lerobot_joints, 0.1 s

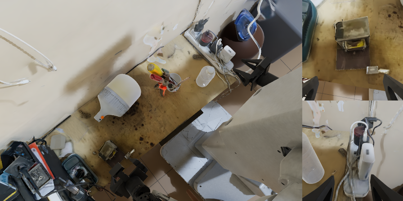R joints 58 -39 19 129 -16 10 -34, 216 -207 116, 93 4 -37, 4 -100 -1, 49. L joints -48 0 25 -127 1 37 21, 258 390 76, 67 4 -74, 3 -100 -3, 89. Camera 241 255 970, 14 -14 -98, -70 -71 0
{"right_j1.pos": 58.2, "right_j2.pos": -39.3, "right_j3.pos": 18.9, "right_j4.pos": 129.0, "right_j5.pos": -16.4, "right_j6.pos": 9.6, "right_j7.pos": -34.5, "right_grip.pos": 54, "left_j1.pos": -48.0, "left_j2.pos": 0.3, "left_j3.pos": 24.8, "left_j4.pos": -126.9, "left_j5.pos": 1.0, "left_j6.pos": 37.2, "left_j7.pos": 21.3, "left_grip.pos": 98}

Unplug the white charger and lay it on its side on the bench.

{"right_j1.pos": 55.3, "right_j2.pos": -42.7, "right_j3.pos": 21.7, "right_j4.pos": 127.6, "right_j5.pos": -18.3, "right_j6.pos": 11.6, "right_j7.pos": -38.8, "right_grip.pos": 56, "left_j1.pos": -48.0, "left_j2.pos": 0.3, "left_j3.pos": 24.8, "left_j4.pos": -126.9, "left_j5.pos": 1.0, "left_j6.pos": 37.2, "left_j7.pos": 21.3, "left_grip.pos": 100}
